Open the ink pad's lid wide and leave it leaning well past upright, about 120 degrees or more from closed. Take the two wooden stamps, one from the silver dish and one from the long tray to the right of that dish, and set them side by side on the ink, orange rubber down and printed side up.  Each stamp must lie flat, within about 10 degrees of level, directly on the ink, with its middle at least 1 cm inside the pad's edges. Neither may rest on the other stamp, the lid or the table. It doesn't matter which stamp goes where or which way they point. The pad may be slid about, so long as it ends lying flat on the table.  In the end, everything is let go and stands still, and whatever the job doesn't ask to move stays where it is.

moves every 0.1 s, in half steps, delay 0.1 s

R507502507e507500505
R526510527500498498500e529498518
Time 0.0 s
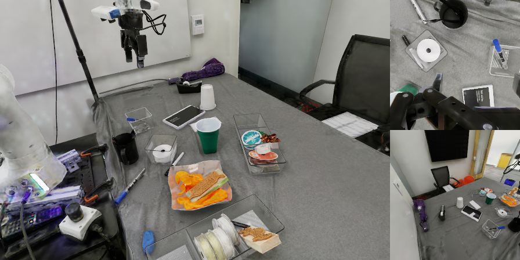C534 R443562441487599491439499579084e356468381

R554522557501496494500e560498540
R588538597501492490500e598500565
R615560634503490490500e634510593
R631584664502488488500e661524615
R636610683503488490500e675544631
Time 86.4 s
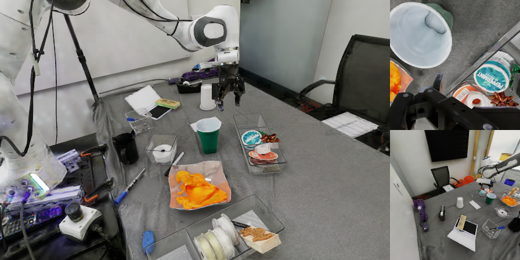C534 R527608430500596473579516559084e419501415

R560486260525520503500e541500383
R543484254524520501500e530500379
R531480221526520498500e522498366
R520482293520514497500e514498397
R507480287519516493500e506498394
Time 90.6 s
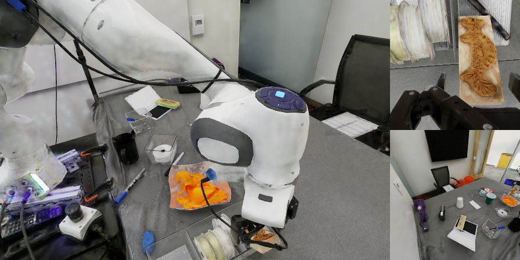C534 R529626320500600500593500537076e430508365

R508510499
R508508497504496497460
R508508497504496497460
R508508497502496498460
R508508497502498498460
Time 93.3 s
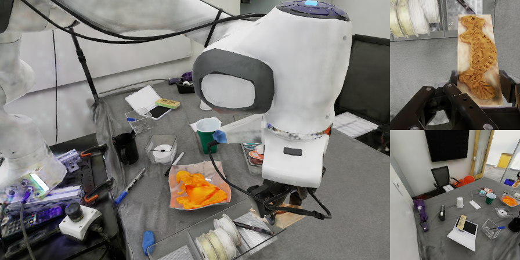C534 R535598316505600502592495538051e425502364

R473480498497500506490
R482480500
R486484504
R491492505
R493500505
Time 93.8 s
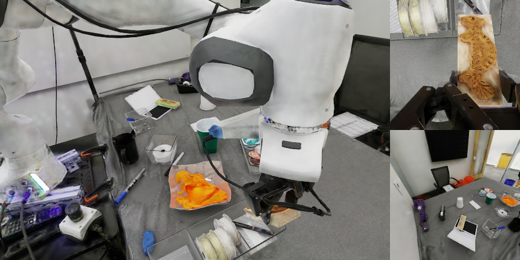C534 R532595315502600501592498539051e424501364

R497506505
R501506504
R504504501
R506502497
R505500495
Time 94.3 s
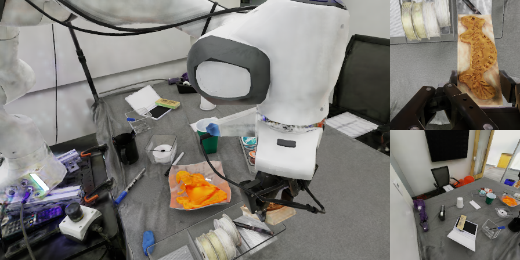C534 R530595316501600501592499538051e424500365

R505500495
R506500497
R506500497
R506500497
R506500499
R504500499
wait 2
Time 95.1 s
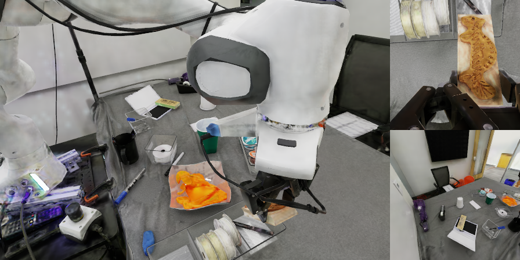C534 R531595315502600501592498538051e424500365

hold
R502502502e502502498
R503502510502494500490e502502500
R505502520502488502490e502502502
R507502533504480501490e503502506
R508502547506472501490e503500510
R508502561508464503490e504500512
R506502576511458505490e504500514
R504502588513450504490e502498516
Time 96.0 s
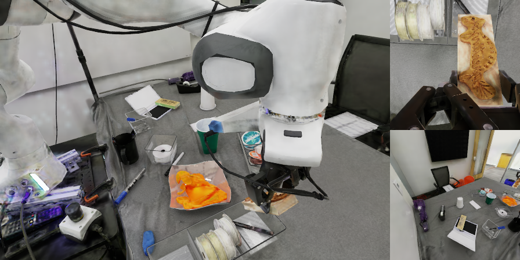C534 R533595322502600502587498549051e424500367

R500500601515444506490e503498520
R497498609517438506490e503496522
R494494620519434505490e501496524
R492492630521428505490e499494524
R488488637521424505490e500492526
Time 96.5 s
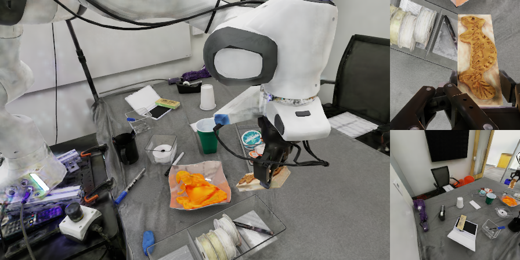C534 R536597340498600507565496576051e425500371

R483486644523420505490e498492529
R478484648525416505490e498492531
R474482653527412504490e498492531
R469480656529408502490e496492531
R465478658531406502490e496492533
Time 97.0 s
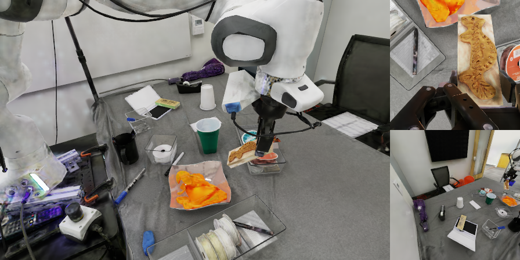C534 R535596367491599514520488597051e426499378

R459476661530404500490e494492533
R455474662532402500490e495492535
R449474660534400499490e493492535
R443472659536400499490e493492535
R437470658538400497490e490492534
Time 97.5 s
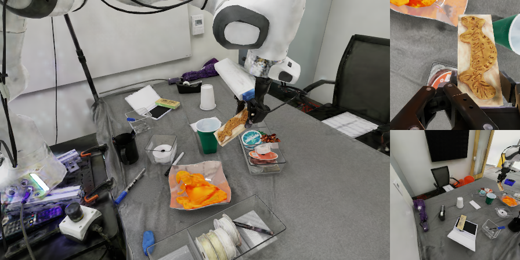C534 R528594398481596521462473588051e425498385

R432466655540400497490e490490534
R428464651542400496490e488490534
R421462648542400496490e488490534
R417462643544402496490e488490532
R414460637546402496490e486490532
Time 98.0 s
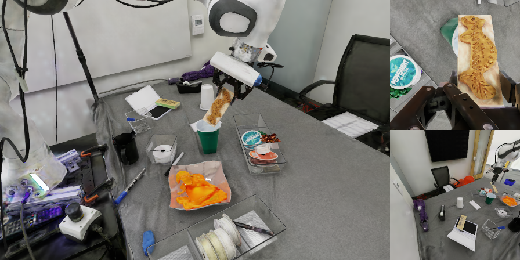C534 R517590428469592524418461542051e424497393

R409460632546404498490e486490530
R408458624546406498490e486490530
R405458618548410497490e486492528
R406456612548414499490e486492528
R405456604548416499490e485492526
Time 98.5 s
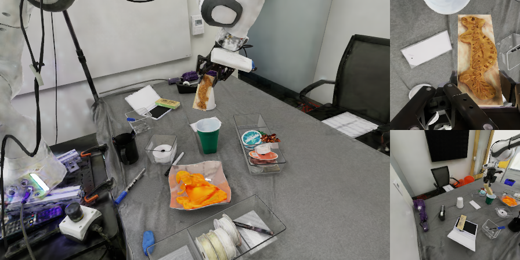C534 R502585453457587524410461480051e421496400

R406456596549420501490e485492524
R407456589549422501490e485492522
R410456581547428502490e485492520
R413456574547432502490e486492518
R416458566545436504490e486492516
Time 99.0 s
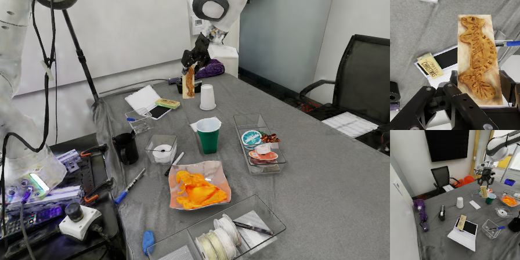C534 R485581472447582522431473432051e419495406

R421458557543440504490e486492514
R426460550539446505490e487492512
R431462544537452505490e489494510
R439464539533458506490e489494508
R446466532531464506490e491494507
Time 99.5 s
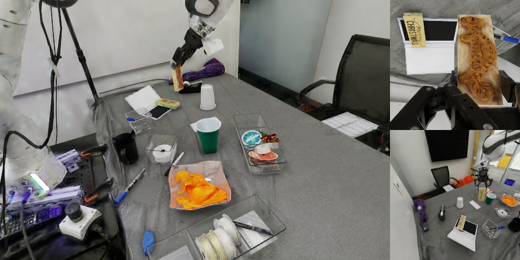C534 R473577483440578518459489410051e416494409

R453468523527470506490e493494505
R462470515523476507490e494494501
R471474508517482508490e496496499
R478476503515488506490e497496496
R484478502511492507490
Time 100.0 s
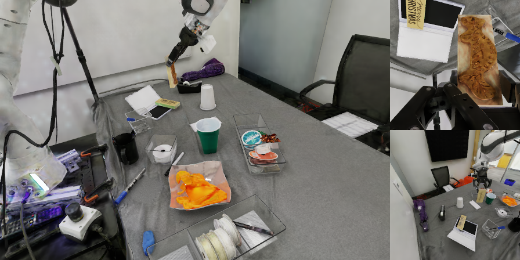C534 R467575487437576516473498404051e415494411

R488478500511494507490
R488478500509496507490
R488478500509496507490
R488478500509496507490
R492482499509496505490
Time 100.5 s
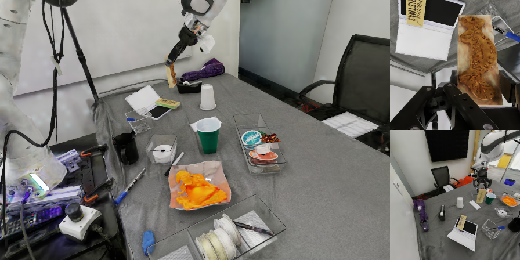C534 R466574487436575516474499403051e415494411

R497486496506498503490
R499492496
hold
hold
hold
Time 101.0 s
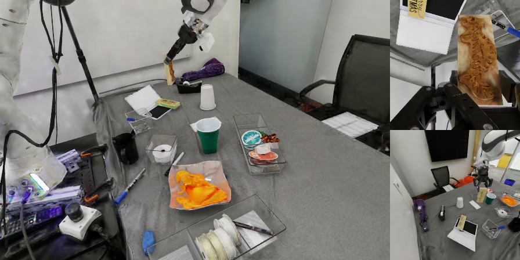C534 R465572487435573518476502403051e415494410

R498504502
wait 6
R500528502
R502556502
R503584504
R507606505
R509612505
R511616505
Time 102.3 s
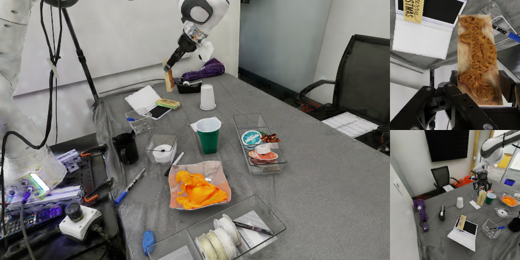C534 R464581487433572518475502403051e416495411

R513614504
R513610504
R514610502
R514610502499498494490
R514598500497498494490
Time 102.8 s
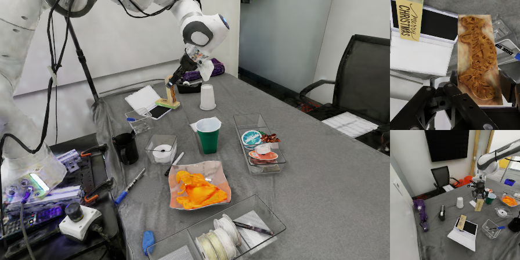C534 R463598487433571519475502403051e420500413

R514592500497498494490
R516588500497498494490
R516580500497498492490
R516574500497496492490
R516560500497496492490
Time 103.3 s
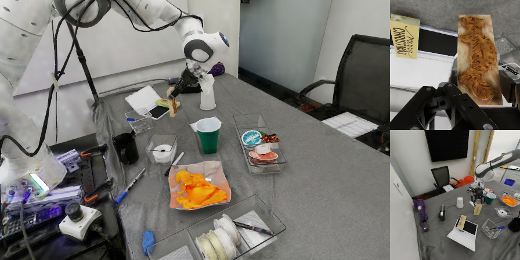C534 R463614487432571520474502404051e424506415

R516548500497496492490
R518540500499496492490
R518538500499496492490
R518532500497496492490
R516526500497496494490
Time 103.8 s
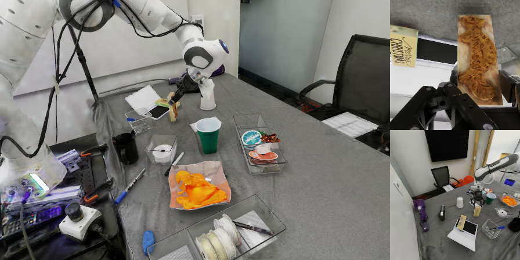C534 R463619487433571520474502403051e425509416

R516522500497496494490e508516501
R518520500497496492490
R518518502497498492533
R519518504499498494533
R515514504499500496533
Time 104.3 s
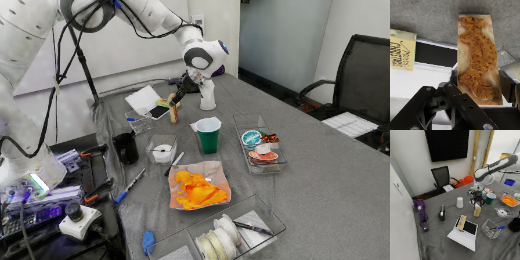C534 R463621487434573518475502403054e425509416

R510512503500500498527
R508508501500500500518
R504504499500502500510
hold
hold
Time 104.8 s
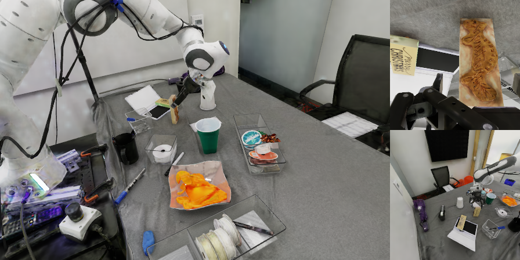C534 R465623487435573518476502403084e426511416

hold
R496498501
R496498501
hold
hold
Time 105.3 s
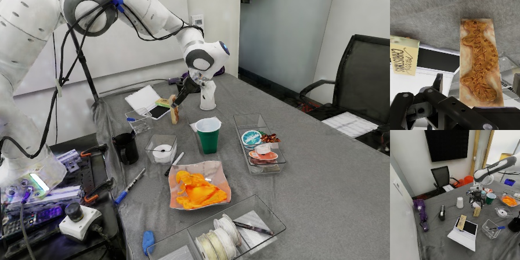C534 R465623487435573518475502403084e426511416

hold
R511478494495500495500
R525460491494498487500
R535442487491498479500
R537430487488498473500
R519440489487498463500
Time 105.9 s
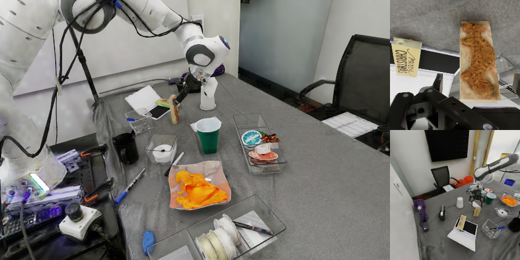C534 R469619487439577517475502403084e424508415

R499456492486498456500
R477474491483498450500
R464480487483498448500
R459482481483498448500
R461480477483500448500
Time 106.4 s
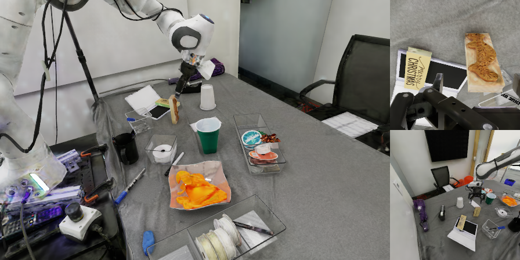C534 R471613490463592511476501403084e414496416

R464478473485500448500
R466478472485502448500
R466478474485502448500
R465478477487502447500
R465480481487502447500
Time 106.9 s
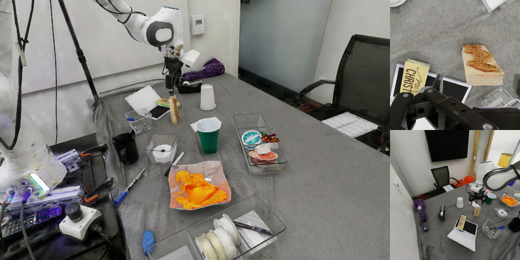C534 R467611490495600501476500403084e399484416

R463482483487502447500
R466482485489502449500
R466484487489502449500
R470484486491502449500
R472482488491502449500
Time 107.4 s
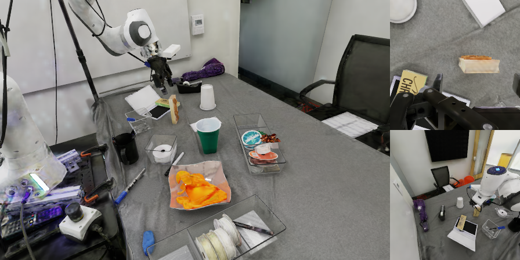C534 R461609490529595492477499403084e387479417

R472482490491502449500
R475480491491502449500
R478478489489504449500
R484476486487506449500
R492476485489506461500
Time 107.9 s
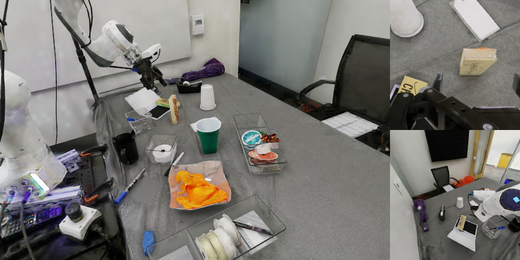C534 R455608491558581488479501402084e380478419

R498478486491506465500
R504480487491506465500
R504484487491506463500
R505488489492506471500
R503490492490506471500
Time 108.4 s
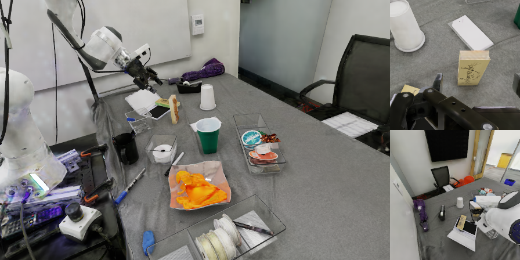C534 R451605491573567484478501402084e376478422

R503488494490504469500
R507488495493504475500
R510490497496504482500
R514490496496504488500
R518486496497504490500
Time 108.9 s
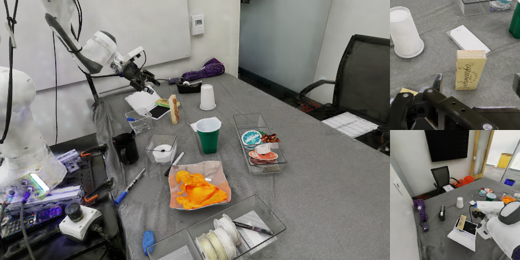C534 R449605491579558482478500402084e374480425

R518486496497504490500
R518486498497504490500
R514490498499504492500
R510496501499502494500
R506500501
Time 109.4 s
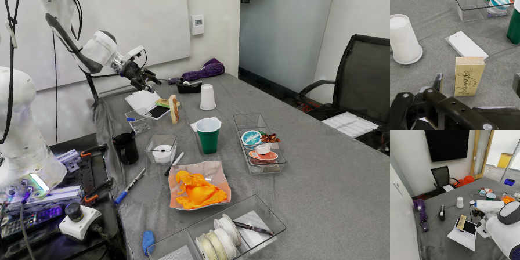C534 R451604490581555481477500403084e374480425

hold
hold
hold
hold
hold
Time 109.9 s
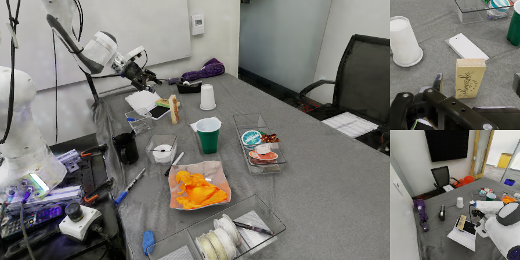C534 R452604490582554480476500403084e374481427

R511522494500500500494
R523546491498498500494
R537570487498498498495
R545590488498496500500
R538578495
R534566499501498506500
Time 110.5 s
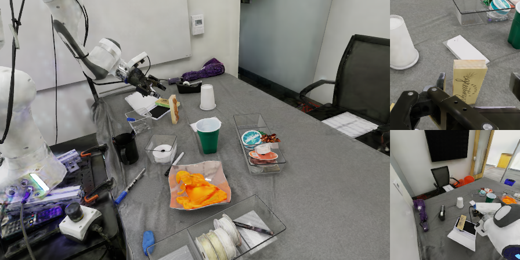C534 R457611487584551480477499403077e376484431

R531550502501498506500
R531540504503498508500
R531538502503498508500
R532538498503498508500
R532538498503500508500
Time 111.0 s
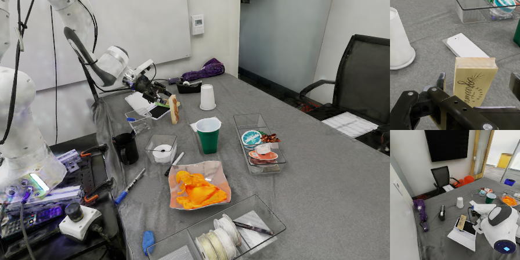C534 R462618487584549479478497403077e379489436

R522532499505500507500
R512526502505500509500
R505520503505498509500
R501516504503498510500
R499514504503498508460
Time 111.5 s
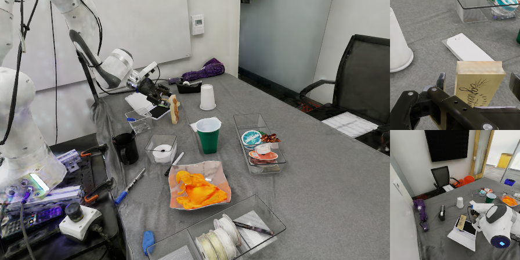C534 R466620486584550479477498403077e381491438

R498514502503498508460
R500512500503498508460
R500508500503500506460
R500504498501500504460
R496502501500500502460
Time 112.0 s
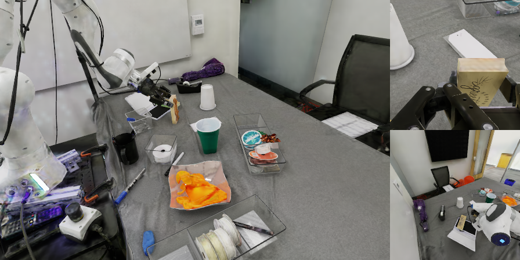C534 R467622486583552480478499403051e382491438

R494502501498500502460
R494502501498500500460
R494502501
R494502501
R494502501
R494502501
R494478501
R494452501
R494416499
R497382494
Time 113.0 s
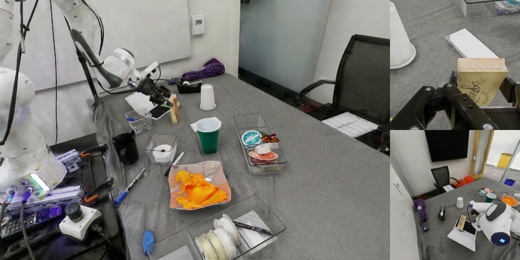C534 R466621487583553481479499402051e382490436

R498360486
R495348476
R490348471
R487352467
R485356468496504501490
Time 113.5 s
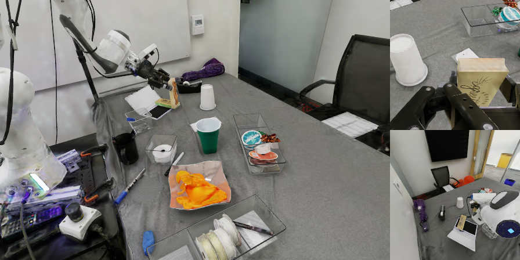C534 R468602490583553483480500402051e379482427

R485360468496504501490
R487378467496504501490
R487394465494506501490
R487430467494506501490
R488460469494506501490
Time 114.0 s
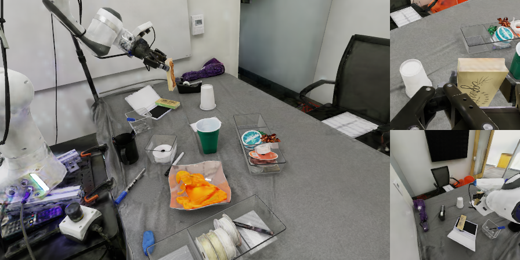C534 R468578490583553484480501402051e375474413

R488482471494506501490
R488490471494506501490
R490492473494506501490
R491488475494506499490
R491488479496504499490
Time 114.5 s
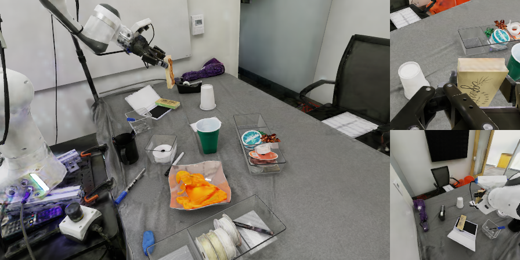C534 R467576488583553483479500402051e374473410

R492488487
R495492493
R497496496
hold
hold
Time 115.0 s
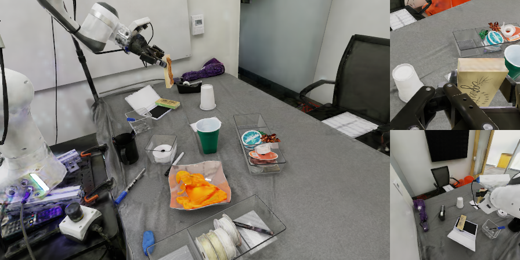C534 R466574486583553481478499402051e373472408

R501502504
R501502504
R503502504
R502502502
R504502501
